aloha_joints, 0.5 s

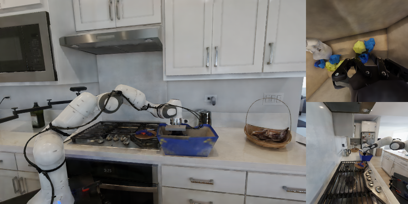R joints 1 45 -8 -72 -2 116 -41, 736 -80 18, -4 -13 -99, -60 80 -8, 52. Camera 51 -812 519, 54 82 -17, 83 -55 -3
[0.024, 0.788, -0.135, -1.259, -0.039, 2.020, -0.713, 0.59]

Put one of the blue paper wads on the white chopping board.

[0.013, 0.810, -0.126, -1.227, -0.040, 2.016, -0.706, 0.00]
